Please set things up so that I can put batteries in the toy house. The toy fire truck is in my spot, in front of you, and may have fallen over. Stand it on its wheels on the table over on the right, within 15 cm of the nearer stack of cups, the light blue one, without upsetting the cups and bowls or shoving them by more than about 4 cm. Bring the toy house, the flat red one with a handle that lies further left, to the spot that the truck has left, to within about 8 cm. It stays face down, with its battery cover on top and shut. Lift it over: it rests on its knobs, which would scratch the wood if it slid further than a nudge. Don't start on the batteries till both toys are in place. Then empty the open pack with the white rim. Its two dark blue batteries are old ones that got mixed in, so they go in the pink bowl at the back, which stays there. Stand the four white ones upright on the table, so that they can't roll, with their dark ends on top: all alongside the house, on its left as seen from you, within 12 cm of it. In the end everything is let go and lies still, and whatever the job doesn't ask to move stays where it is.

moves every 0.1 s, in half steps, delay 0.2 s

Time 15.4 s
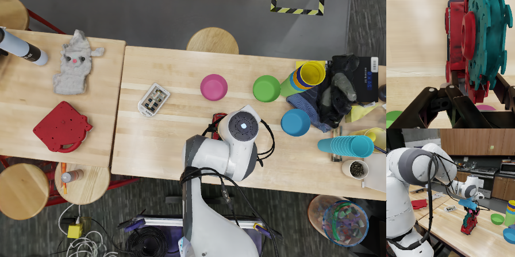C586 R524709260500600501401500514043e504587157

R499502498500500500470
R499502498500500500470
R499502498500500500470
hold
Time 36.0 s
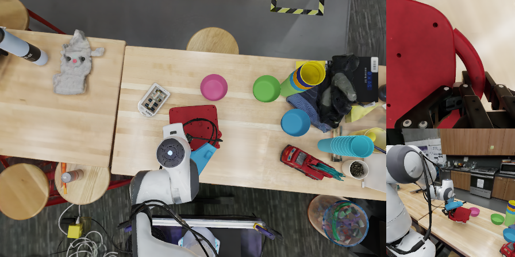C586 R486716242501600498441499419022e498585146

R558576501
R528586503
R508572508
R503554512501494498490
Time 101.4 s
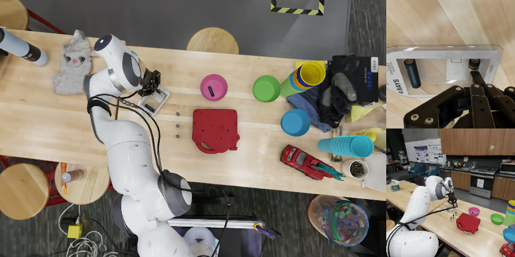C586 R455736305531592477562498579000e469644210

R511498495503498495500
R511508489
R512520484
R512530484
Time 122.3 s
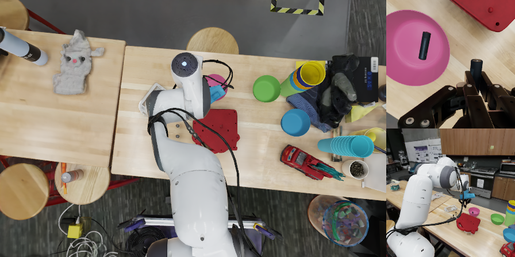C586 R500719301504600501415504448014e503606192

R606538556498522509490
R560566546496512509490
R521584540496506509490
R493576537500500508490
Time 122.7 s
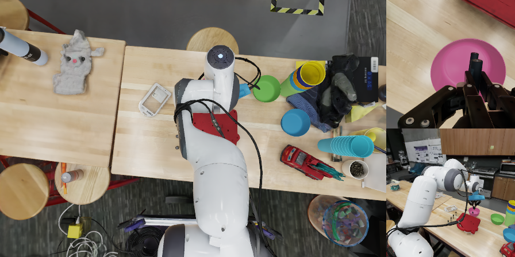C586 R518722305504600501409504459014e508609195

R483562538502498508490
R485538535504498507490
R487520535504498507490
R487504535504500507490
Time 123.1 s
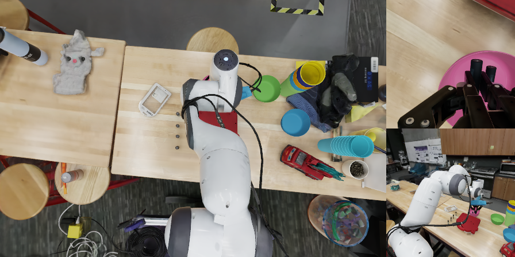C586 R521735305503600498408502460014e510615201

R488494534504500507490
R488490532504500507490
R487490530504500507490
R487492530504500507490
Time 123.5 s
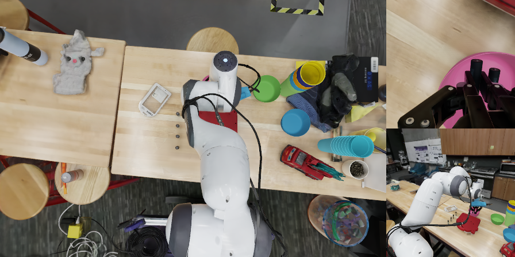C586 R521737306503600498408502460014e510617202

R487492528504500507490
R488494526503498505490
R490496517
R494500510
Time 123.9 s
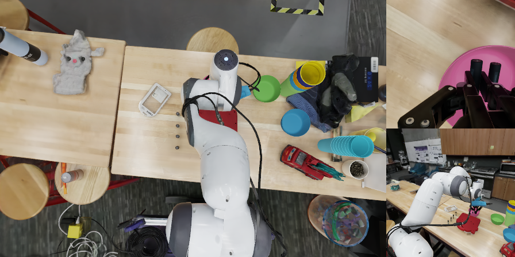C586 R520736308502600500408502461014e510618202

hold
hold
R503498495
R502496493
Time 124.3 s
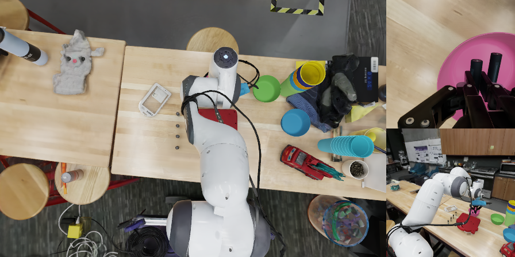C586 R519736311501600501408501460014e510619203

R500496494
R500496494
R498496494
R499496496
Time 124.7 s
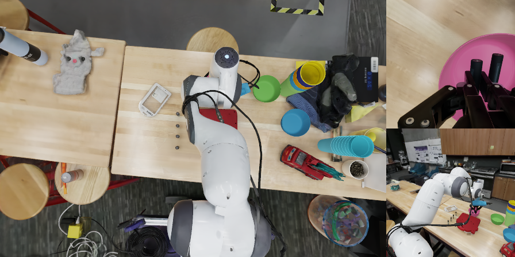C586 R519737310500600501408500460014e510619203

R499496496
R501496496
R501496498
R501496498
R501496498
R501498498
hold
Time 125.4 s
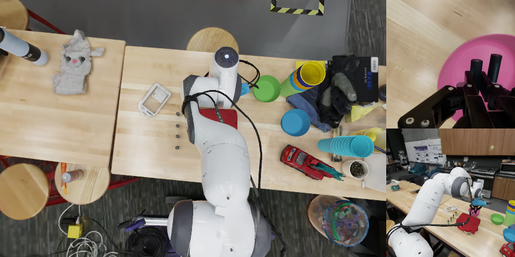C586 R519736310500600500408500460014e510619203

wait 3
R501506496
R501512496
R501516498
R501520498
R501516502
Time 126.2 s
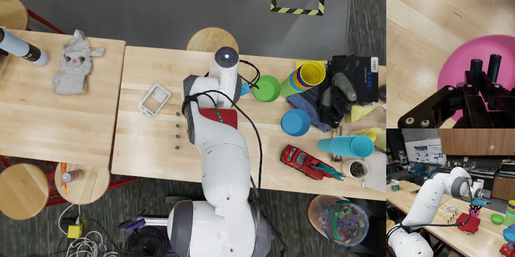C586 R519737310500600500408500460014e510619203

R501514504
R502512506502500499514
R502512506502500499510
R502512506502500499510
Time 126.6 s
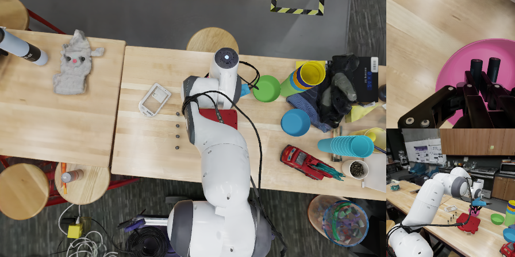C586 R519737309500600499408500460014e510619203

R502512506
R502510508
R502508508
R502504508
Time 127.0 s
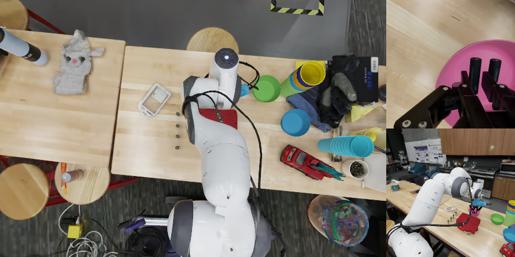C586 R519738309500600499408499460024e510619203

R502500506
R501498504
R501498504
R501486502
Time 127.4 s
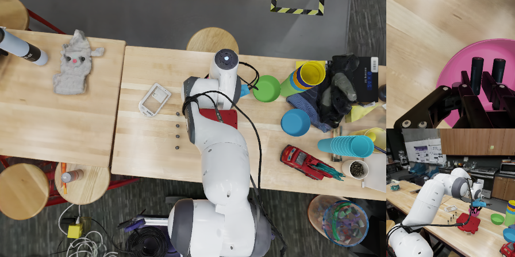C586 R519739309500600500408500460024e510620204

R501476502
R501444502
R499412498
R499372490
R497340480
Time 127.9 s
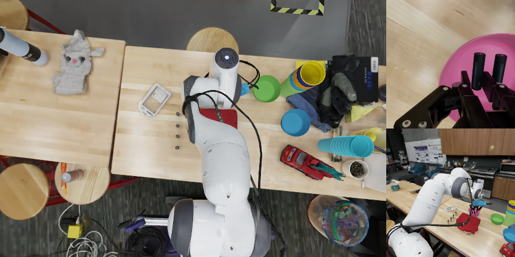C586 R519736311500600501408501460024e510619203

R496332468
R493336458494500502500
R491364453494500502500
R491390451493500504500
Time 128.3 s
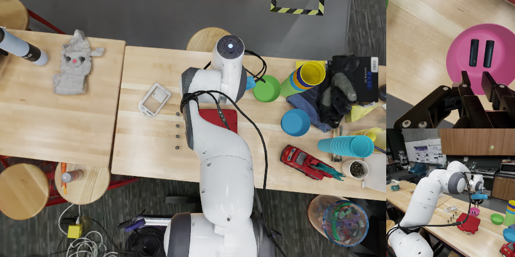C586 R520713311502600503408503460024e509611197

R490426455493500504500
R489452459493500504500
R489474466493500506500
R488488470495500505500
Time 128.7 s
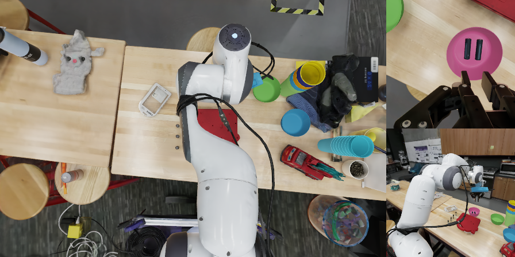C586 R521699309502600502408503460024e508605191

R488494472495500505500
R489494474495500505500
R487492475495500505500
R487492476495500505500
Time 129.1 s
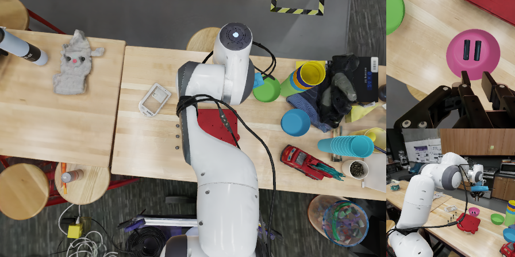C586 R521698308502600502408503460024e508605190

R490492478495498503500
R493492483
R495496491
R499498496
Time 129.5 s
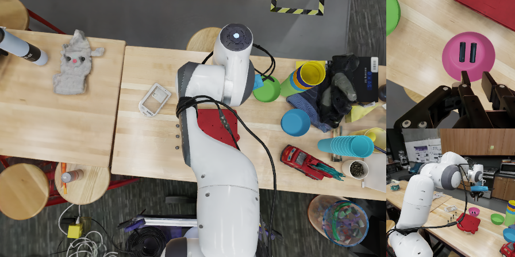C586 R520698306501600500408501460024e508604189

hold
R501504502
R501504502
R501502504
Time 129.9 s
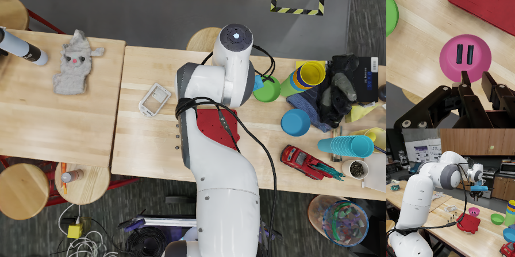C586 R519697305500600500409500460024e508603188

R501502504
R501500504
R501500504
R501500504
R501500504
R501500504
R501500504
R501500504
R501500504
R501500504
R501500504
R501500504
R501500504
R501502504
R501502504
R501502504
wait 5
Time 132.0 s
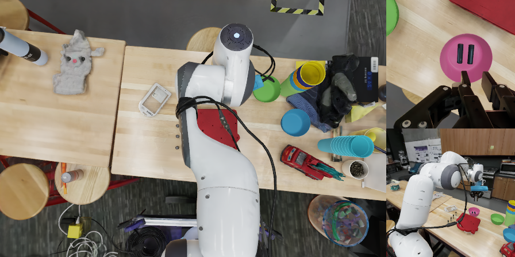C586 R519697305500600500409500460024e508603189

done
